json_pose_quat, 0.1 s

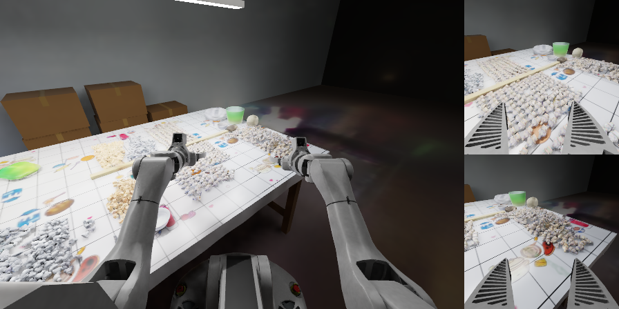R 506 -221 93, 88 2 -47, 1 -100 -2, 119. L 513 213 119, 91 -3 -42, -3 -100 0, 119. Base. Camera -240 25 558, 86 0 -51, 0 -100 0
{"right": {"position": [0.506, -0.221, 0.093], "rotation": [0.012, -0.856, 0.002, -0.516], "gripper": 0.119}, "left": {"position": [0.513, 0.213, 0.119], "rotation": [0.008, 0.843, -0.012, 0.538], "gripper": 0.119}, "base": [0.000, 0.000, 0.000]}

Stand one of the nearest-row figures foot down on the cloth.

{"base": [0.006, 0.007, -0.016]}
